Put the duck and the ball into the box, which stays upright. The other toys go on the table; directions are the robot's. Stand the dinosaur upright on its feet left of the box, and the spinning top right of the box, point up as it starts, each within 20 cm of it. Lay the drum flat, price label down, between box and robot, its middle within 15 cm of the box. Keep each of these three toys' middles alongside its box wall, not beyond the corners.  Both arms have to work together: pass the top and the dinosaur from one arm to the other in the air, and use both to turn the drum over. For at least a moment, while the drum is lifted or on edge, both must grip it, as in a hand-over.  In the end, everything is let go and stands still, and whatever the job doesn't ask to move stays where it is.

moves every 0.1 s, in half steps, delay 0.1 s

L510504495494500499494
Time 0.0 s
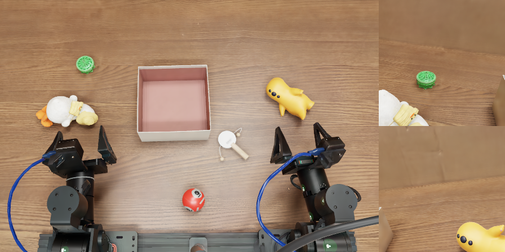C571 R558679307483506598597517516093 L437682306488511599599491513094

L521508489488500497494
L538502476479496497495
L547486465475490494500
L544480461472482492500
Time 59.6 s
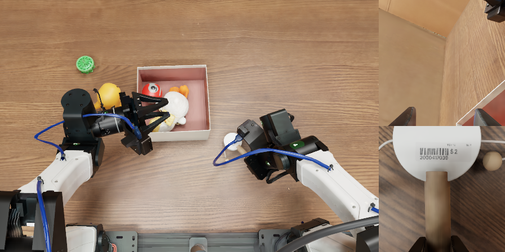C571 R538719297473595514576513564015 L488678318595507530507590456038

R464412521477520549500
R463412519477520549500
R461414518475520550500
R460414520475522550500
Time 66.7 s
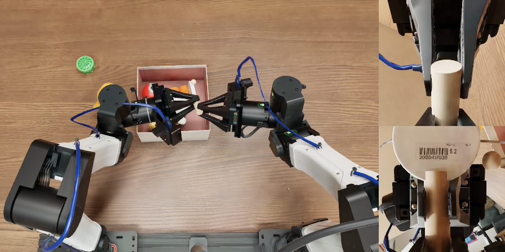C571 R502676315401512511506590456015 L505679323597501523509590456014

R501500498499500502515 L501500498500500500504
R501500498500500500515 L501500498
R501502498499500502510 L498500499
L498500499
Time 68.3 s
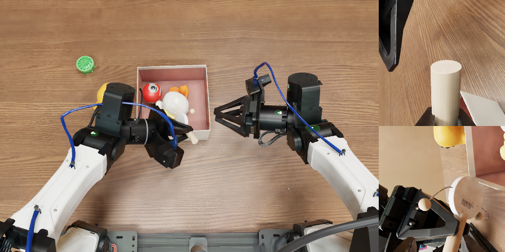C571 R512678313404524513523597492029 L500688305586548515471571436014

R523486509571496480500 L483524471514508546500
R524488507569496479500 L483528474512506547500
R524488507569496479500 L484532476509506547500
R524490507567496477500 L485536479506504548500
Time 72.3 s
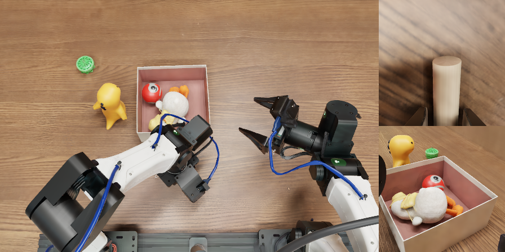C571 R530679314416527547547494588077 L491727288503600495424500435037

L500462500
L502418508501488498500
L513378522508474491500
L513352540514460485500
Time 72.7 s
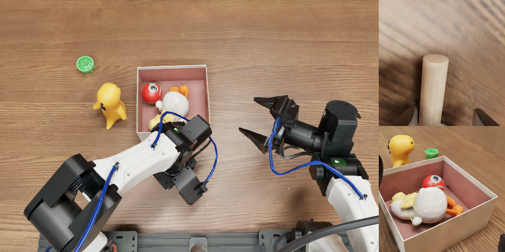C571 R530679314416527547547494588077 L488722285498600490425492434037

L503350546514450485500
L481362559512444488500
L465370570511440490500
L456396576511446490500
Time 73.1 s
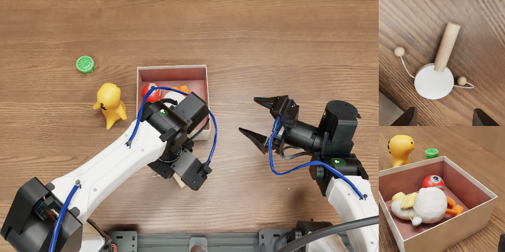C571 R530679314416527547547494588077 L487700290503600493441496419037

L455418575511452490500
L452432569509458493500
L468452546506472494500
L466466549506474494500
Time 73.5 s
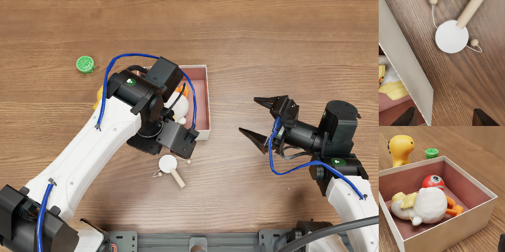C571 R530679314416527547547494588077 L479688301507600498463500407037

L455474555502470497500
L442470570502464497500
L459476552504474498500
L457482551505474496500
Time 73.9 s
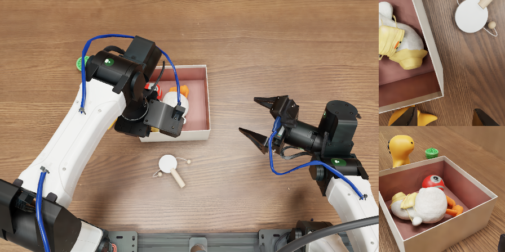C571 R530679314416527547547494588077 L472685310508600499479501402037

L452484557505470496500
L437484570504464498500
L456486550504474498500
L457490549504474498500
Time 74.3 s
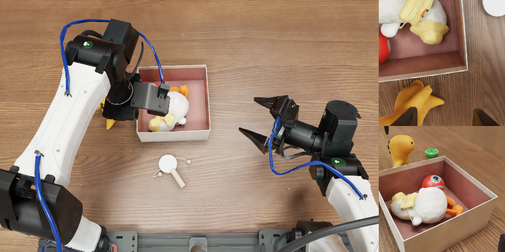C571 R530679314416527547547494588077 L465685318509600500491501400037

L450490556504470498500
L437494570504464498500
L451494550504472498500
L452496548504472498500
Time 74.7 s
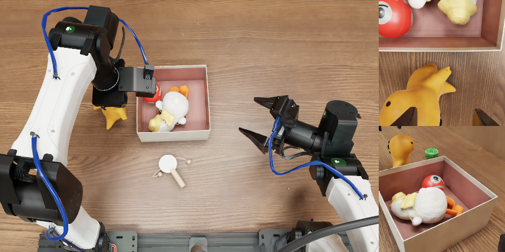C571 R530679314416527547547494588077 L458686326510599502505501400037

L449494558504470498500
L437498570504464498500
L451500550504472498500
L452500546502472497540
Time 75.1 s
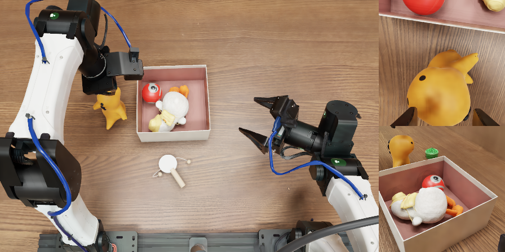C571 R530679314416527547547494588077 L450688334511599503518501402037

L447498557504468498540
L435502568504462498518
L449502546501470498500
L450504545501470498500
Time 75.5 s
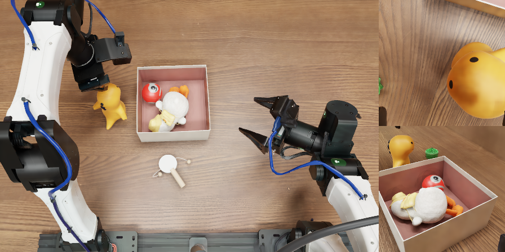C571 R530679314416527547547494588077 L443690343511599505532501405076

L447502552504468498500
L434508563504462498500
L446508542501470498500
L448512543501470498500
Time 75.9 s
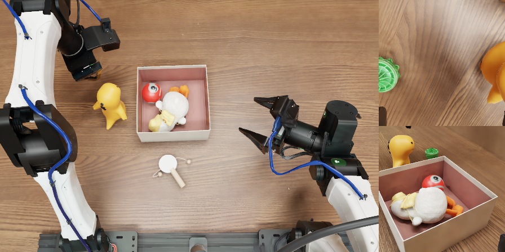C571 R530679314416527547547494588077 L436693351511599507545501411076

L447512550503468499500
L435518561504462498500
L446516540501470498500
L452520534501470498500
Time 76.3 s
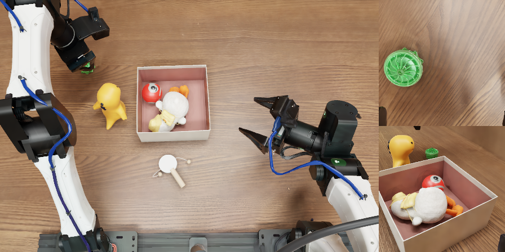C571 R530679314416527547547494588077 L429697359511599509557501418076

L458518531503472499500
L459520534503472499500
L458524526501474498500
L461520523503476499500
